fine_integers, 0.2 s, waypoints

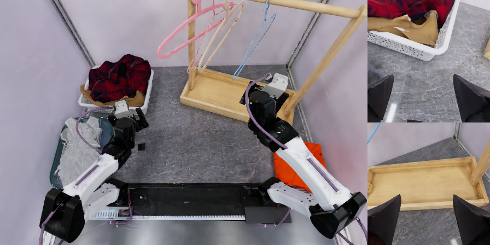R 312 -255 318, 92 -34 -22, -36 -93 -11, 77. L 317 261 157, 94 15 -30, 20 -97 15, 84. Camera -162 1 967, 49 4 -87, 1 -100 -4
31234,-25488,31754,22838,-5356,18565,7713,31748,26109,15654,25020,3949,18579,8440

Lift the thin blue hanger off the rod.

30653,-23848,39464,20881,-4869,19252,6839,31751,26108,15661,25016,3950,18581,8440
